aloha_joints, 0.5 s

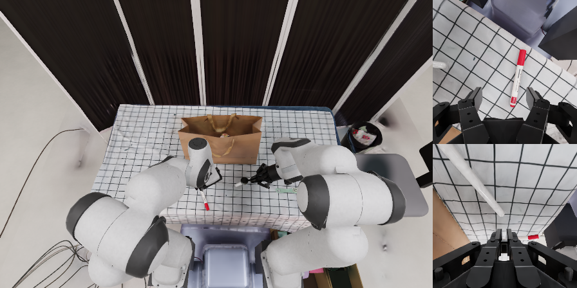R joints 22 -3 -22 -160 65 132 -14, 330 -130 108, -3 69 -72, -100 -4 0, 7. L joints -17 -18 -9 -165 -16 142 90, 284 98 134, -13 -7 -99, -55 84 1, 60. Camera -95 27 1182, 50 3 -86, 4 -100 -1
[-0.301, -0.310, -0.149, -2.887, -0.280, 2.474, 1.563, 0.71, 0.385, -0.047, -0.389, -2.796, 1.136, 2.300, -0.248, 0.08]

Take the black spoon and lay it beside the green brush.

[-0.278, -0.259, -0.216, -2.880, -0.091, 2.419, 1.546, 0.71, 0.218, 0.171, -0.521, -2.718, 1.075, 2.089, -0.518, 0.00]
